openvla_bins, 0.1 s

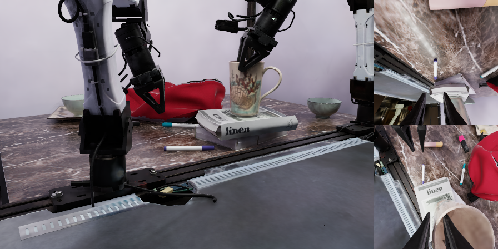R 139 -147 832, -51 83 24, -4 -31 95, 25. L -63 -43 787, 37 89 26, -4 -26 96, 32. Camera 269, -1 -97 -25

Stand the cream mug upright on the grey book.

128 128 128 129 128 127 70 128 128 128 128 128 128 90
